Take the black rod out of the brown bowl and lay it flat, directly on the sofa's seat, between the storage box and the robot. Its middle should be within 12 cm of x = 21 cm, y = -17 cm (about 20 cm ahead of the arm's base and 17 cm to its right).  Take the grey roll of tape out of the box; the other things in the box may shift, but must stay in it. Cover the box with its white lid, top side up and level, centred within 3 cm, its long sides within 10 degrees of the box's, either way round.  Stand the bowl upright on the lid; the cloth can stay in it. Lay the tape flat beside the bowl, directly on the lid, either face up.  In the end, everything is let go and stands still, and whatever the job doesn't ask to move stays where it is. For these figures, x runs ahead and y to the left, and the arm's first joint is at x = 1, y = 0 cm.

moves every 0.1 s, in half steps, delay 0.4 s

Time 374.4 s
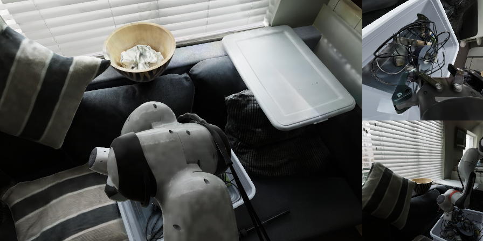C558 R484748333570571505568435467087e497600295

R516540501495506503500
R499522498495502504500
R494516496495502504500
R497514493495502504500
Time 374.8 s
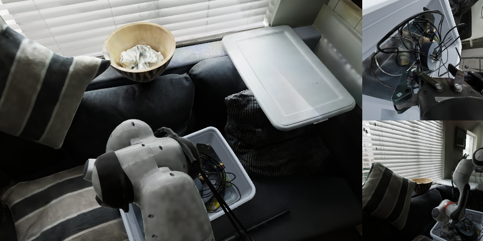C558 R485761333575566504564430467087e488614296

R497516490494500505500
R497516488494500505500
R497514490495500503500
R499508494
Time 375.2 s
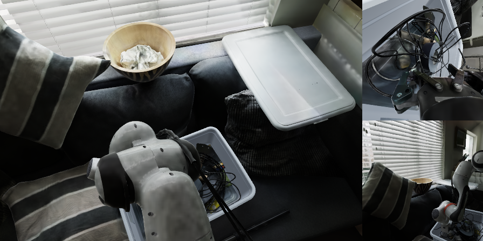C558 R486763334575566503563430466087e488617296

R501504497
hold
hold
hold
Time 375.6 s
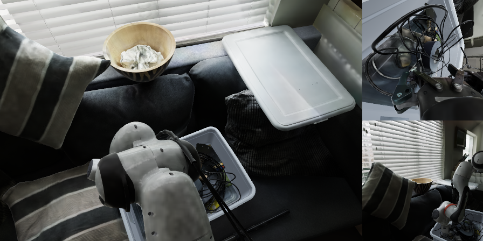C558 R486765333574567502564430467087e488618296

hold
hold
R507514501
R512530501
